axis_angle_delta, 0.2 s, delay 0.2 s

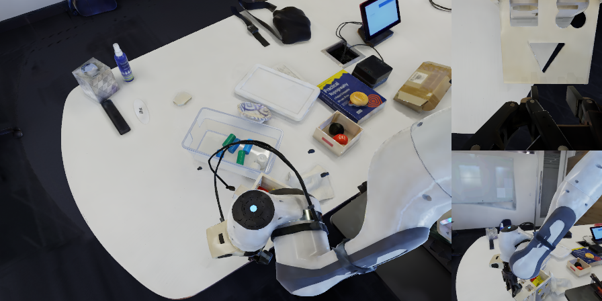R 255 557 166, 3 -1 -100, -91 -42 -2, 42. Camera 122 690 968, 45 -28 -85, -55 -84 -1

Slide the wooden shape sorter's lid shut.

position: -0.3 1.7 -1.2; rotation: 0.41 0.87 0.27 2.1; gripper: 4.1
